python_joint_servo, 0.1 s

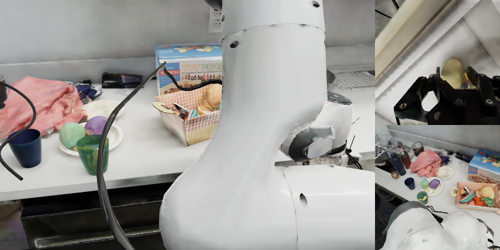R joints -3 31 -25 -139 49 166 -34, 376 -273 75, 2 -3 -100, 61 79 -1, 58. Camera -262 130 727, 86 -10 -49, -12 -99 0
arm.servo_j([-0.045, 0.534, -0.442, -2.434, 0.860, 2.890, -0.594])
arm.gripper.move(0.058)

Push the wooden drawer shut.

arm.servo_j([-0.049, 0.472, -0.478, -2.447, 0.819, 2.813, -0.605])
